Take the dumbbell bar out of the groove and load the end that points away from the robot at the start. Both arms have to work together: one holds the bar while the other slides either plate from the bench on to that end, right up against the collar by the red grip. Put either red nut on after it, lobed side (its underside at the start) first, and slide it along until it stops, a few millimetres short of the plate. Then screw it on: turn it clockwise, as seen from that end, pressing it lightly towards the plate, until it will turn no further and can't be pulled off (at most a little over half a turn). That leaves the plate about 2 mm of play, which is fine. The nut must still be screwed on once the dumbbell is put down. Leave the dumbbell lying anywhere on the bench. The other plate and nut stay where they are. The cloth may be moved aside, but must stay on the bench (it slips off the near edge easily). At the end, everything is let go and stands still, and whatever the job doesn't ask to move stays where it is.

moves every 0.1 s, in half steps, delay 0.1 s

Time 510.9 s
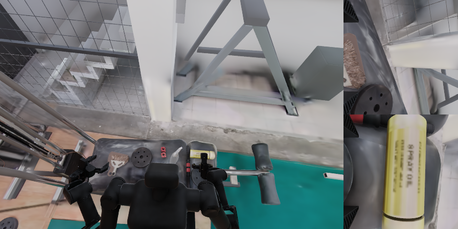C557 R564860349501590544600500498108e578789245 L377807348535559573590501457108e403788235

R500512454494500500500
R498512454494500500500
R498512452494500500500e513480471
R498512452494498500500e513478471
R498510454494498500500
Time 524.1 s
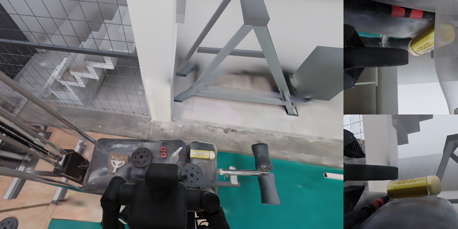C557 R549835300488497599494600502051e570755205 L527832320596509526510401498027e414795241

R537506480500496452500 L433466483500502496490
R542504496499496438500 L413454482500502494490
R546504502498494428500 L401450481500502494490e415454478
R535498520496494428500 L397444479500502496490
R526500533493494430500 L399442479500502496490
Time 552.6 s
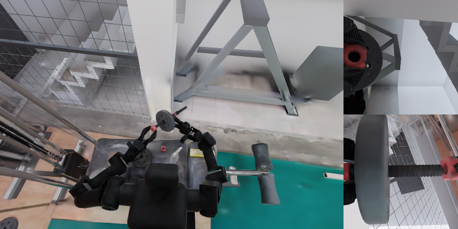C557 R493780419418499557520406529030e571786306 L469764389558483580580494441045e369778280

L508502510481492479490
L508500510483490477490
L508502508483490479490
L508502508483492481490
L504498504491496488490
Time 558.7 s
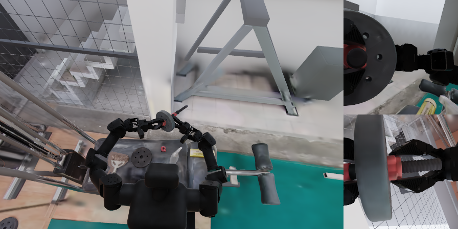C557 R493780419418499557521407529032e571786306 L486775405592526528478596482042e384766326

L498496506538520540490
L498496506536520542490
L498496506530516535490
L498496504525512529490e517478523
L494496500515506515490
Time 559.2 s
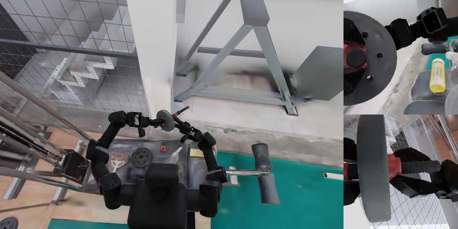C557 R493780419418499557521406529031e571786306 L486775406584548525448584515042e387758333

L492494498504502504490
L490494497
L488492495
R502504502 L492494496
R504504504 L494494500
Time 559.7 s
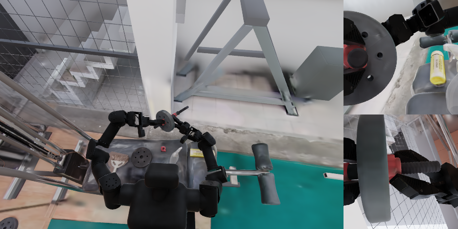C557 R492779418417498556521406528031e571786306 L485775405583549525446583517042e387757334

R506506506 L496496500
R506506506 L496496500
R506506506 L496496500
R506506506 L496496500
R506506506 L496496500
R506506506 L496496500
R506506506 L496496500
R506506506 L496496500
R506506506 L496496500
R506506506 L496496500
R506506506 L496496500
R506506506 L496496500500500500522
R506506506 L496494500500500500522
R506506506 L482486497500500500519
R496494496 L472484495500498500508
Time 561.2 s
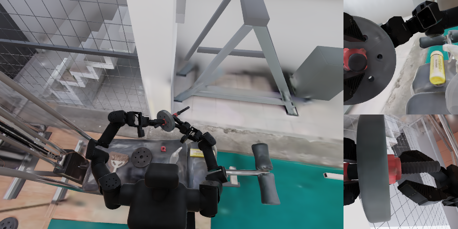C557 R494781420418500557520406529031e571786306 L484774404583549525446583517060e385757333

R494492494 L457476488
R494492496 L451470480
R515494489502502500490 L440466471
R535494484502506500490 L434464461
R567500479502514498490 L429464449
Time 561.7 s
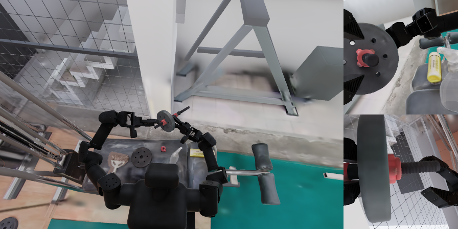C557 R496779418419499558521406527031e574786302 L470765398583549526446583516062e376753326

R585504474504518498490 L429464441
R604504463506520498490 L435468447e453482448
R616506460504522496490 L444472453e462484454
R622508458504522494490 L458480464
R622506456504522494490 L467484474
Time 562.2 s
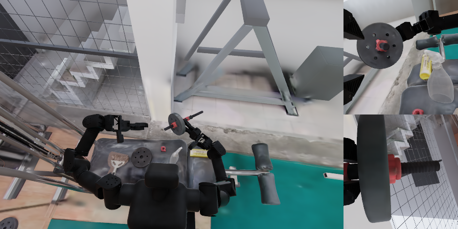C557 R521779409430498571523405519031e584787284 L454757386583549526446582516062e365748315

R616508452504522496490 L485494485
R612510448504522496490e543474406 L496498494
R597518437502520494490e535470402
R587524430502520494490
R568530417500518496490
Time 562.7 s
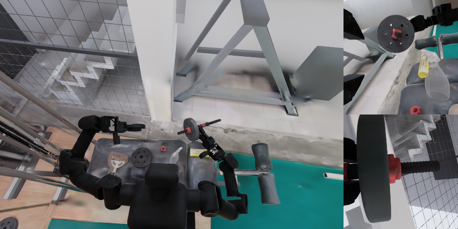C557 R547779396444495583523403510031e591783260 L452756384583549526446582517062e362746312

R560534409498516496490
R545538398498514496490
R537540390498514498490
R522546385496512498490e466460390
R516550385496510498490e463454398
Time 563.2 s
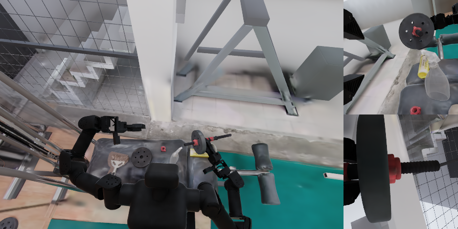C557 R559788368456496590523403507031e584777233 L452756384583549526446583516062e362746312

R507558392496506498490
R501564398496504500490
R494570410
R490578418494502502490
R480586427494498502490
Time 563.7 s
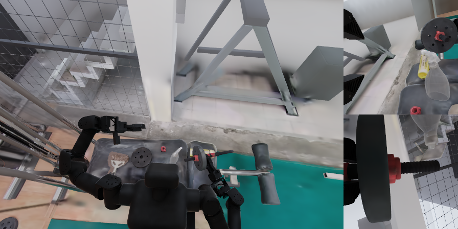C557 R558801347458496591523403506031e576771219 L452756384583549526446583516062e362746312

R471590433494494502490e500492492
R465594442494492504490e510498505
R461594446494490504490
R464596454492488502490
R470586463492490502490
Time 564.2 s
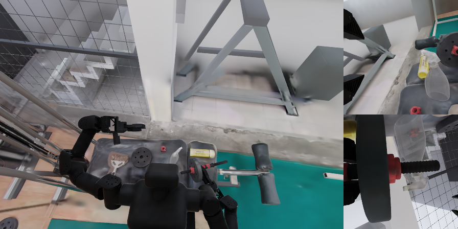C557 R551822332452497588525404510031e575772219 L452756384583549526446583516062e362746312

R481580479488490503490
R483578487486490503490
R490570493486492501490
R492564494484492503490
R494554494484492501490e527506529
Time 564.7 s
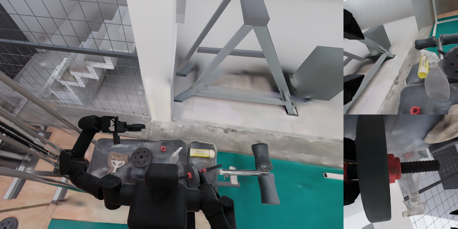C557 R548839330447505585526406522031e577777225 L452756384583549526446583516062e362746312

R498544494484492499490e525500521
R498534492486494499490
R496530490486494499490
R498522490490496498490
R495520488492496498490
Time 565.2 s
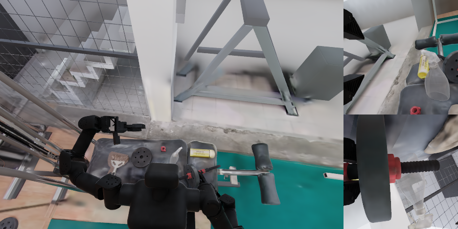C557 R548844331444511582525408530031e581778229 L452756384583549526446583516062e362746312

R495520486494498498490
R495520486494498498490
R495520486494498498490
R495518486494496496490
R493518486496496496490
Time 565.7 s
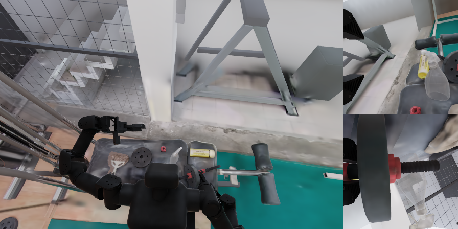C557 R548845331444512582525408531031e581778229 L452756384583549526446583516062e362746312

R493514488
R496510490
R498506494
R498506494
R498506496
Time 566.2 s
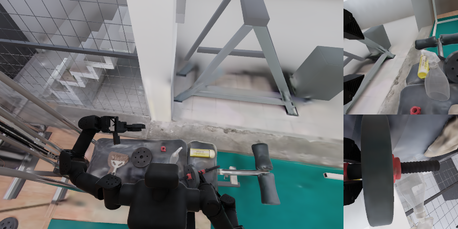C557 R548846330444513581524408532031e581778229 L452756384583549526446583516062e362746312

R498506496
R498506496
R498504498
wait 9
R498502498498500500520
R498502498498500500520
R502498500500500500516
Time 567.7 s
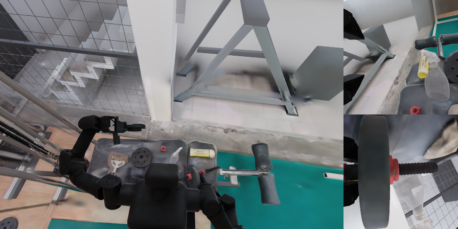C557 R547847329443515581524409534044e581778229 L452756384583549526446583516062e362746312

R506494506502502500507
R518492491
R529492477
R538498460
R542498456
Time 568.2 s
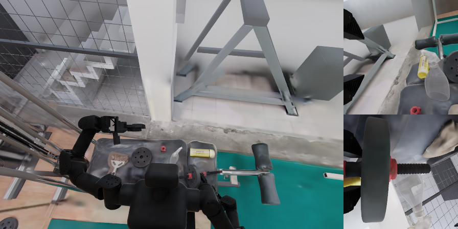C557 R551845325443513581525409532050e583775228 L452756384583549526446583516062e362746312

R551490445
R559480437
R555482443
R548484452
R527492473
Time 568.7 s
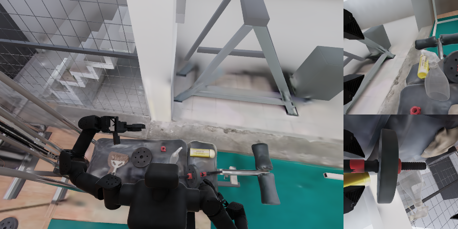C557 R563840312443513581525409532050e588768224 L452756384583549526446583516062e362746312

R511502489e512488501
R504502500e510494503
hold
hold
hold
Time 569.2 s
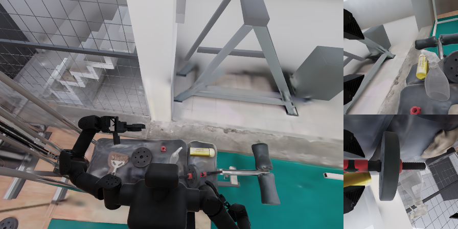C557 R564840311443514581524409533050e590765224 L452756384583549526446583516062e362746312

hold
hold
hold
hold
hold
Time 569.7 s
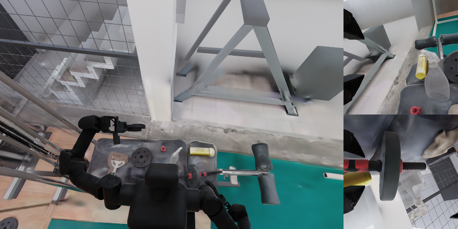C557 R564840311444514581524409533050e590765224 L452756384583549526446583516062e362746312

hold
hold
hold
hold
hold
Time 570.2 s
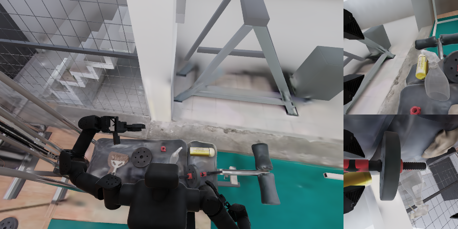C557 R564840311444514581524409533050e590765224 L452756384583549526446583516062e362746312

done
